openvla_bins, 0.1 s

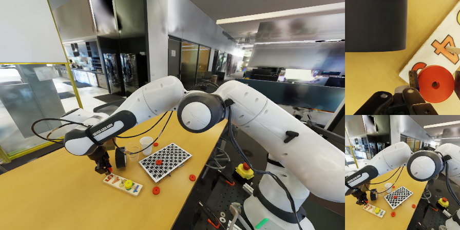R -337 286 618, 18 86 48, 34 41 -85, 36. Camera 609, 3 -90 -43

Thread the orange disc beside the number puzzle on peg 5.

128 130 129 128 128 128 1
